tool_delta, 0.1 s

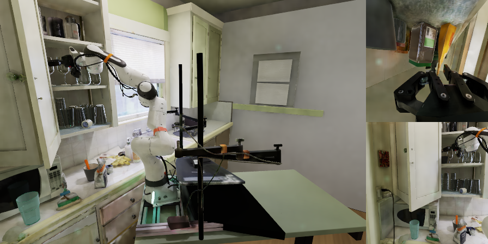R -830 -79 1124, -78 18 -60, 62 13 -77, 27. Camera 715, 0 23 97, 100 0 0

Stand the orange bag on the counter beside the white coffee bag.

R490505505491494511501
